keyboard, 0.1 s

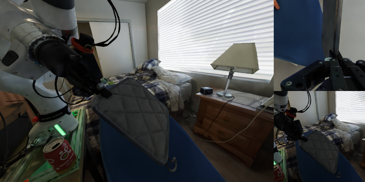R -87 81 194, 72 64 -26, 60 -77 -22, 4. Camera 289, -4 38 92, 99 11 0

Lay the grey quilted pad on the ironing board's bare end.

> d12 r4 w9 k1 q3 x4
